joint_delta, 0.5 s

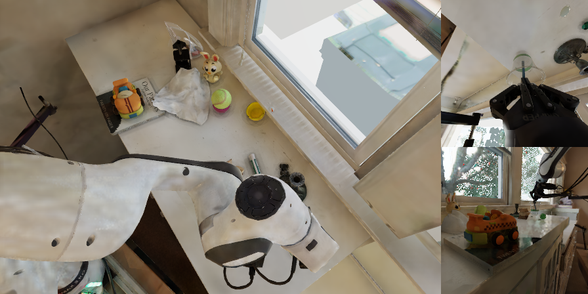R joints -17 -1 -29 -133 -14 160 21, 432 -450 108, 27 -40 -88, 81 58 -1, 7. Camera 203 -356 811, 35 29 -89, 65 -76 1

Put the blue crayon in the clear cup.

R499509498480506543497493
